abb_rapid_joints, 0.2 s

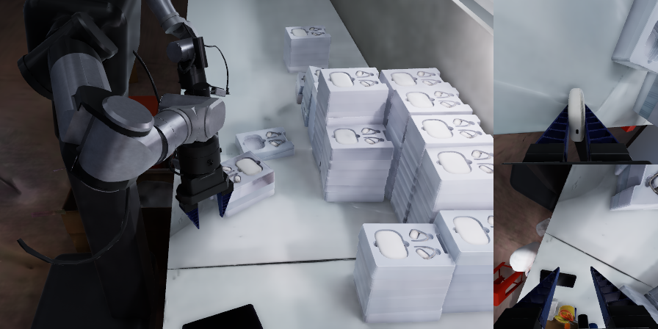R joints -45 -83 62 -138 -62 75 -139, 231 -269 152, 1 1 -100, 86 51 1, 63. L joints -13 80 -58 -111 66 26 27, 207 275 20, 17 -33 -93, 44 -81 37, 24. Camera 266 -1056 935, 5 78 -62, 100 -7 0
T_ROB_R: MoveAbsJ [-45.2,-82.9,61.6,-138.1,-61.7,75.0,-139.3], vmax, fine, tool0;
T_ROB_R: g_MoveTo 62.7;
T_ROB_L: MoveAbsJ [-12.9,79.9,-58.4,-110.8,66.3,26.2,26.7], vmax, fine, tool0;
T_ROB_L: g_MoveTo 24.1;

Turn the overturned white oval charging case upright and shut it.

T_ROB_R: g_MoveTo 63.2;
T_ROB_L: MoveAbsJ [-15.1,79.5,-56.8,-115.0,58.4,37.9,16.3], vmax, fine, tool0;
T_ROB_L: g_MoveTo 64.6;
